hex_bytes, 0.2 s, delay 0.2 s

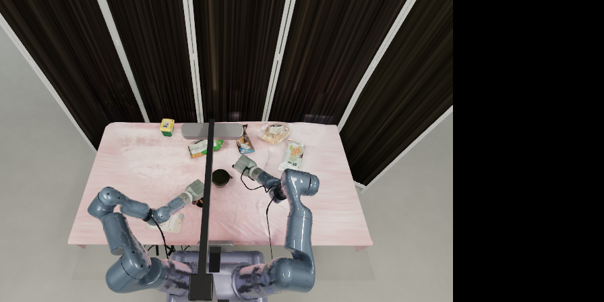R 108 1112 614, 0 100 0, -82 0 58, 97, tips -36 58 141, -43 145 140, -42 70 87, -53 73 70, -68 73 59. L -111 1184 508, -1 100 0, 74 1 67, 27, tips -5 89 119, 10 113 142, 20 71 92, 35 74 76, 51 71 68. Camera 1247, 1 83 55, 100 -2 0

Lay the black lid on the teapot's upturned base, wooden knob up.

79272D7438008008000908008008008008008008008008008008008008008008007F9802876800800800C1E800800800800800800800800800800800800800800800
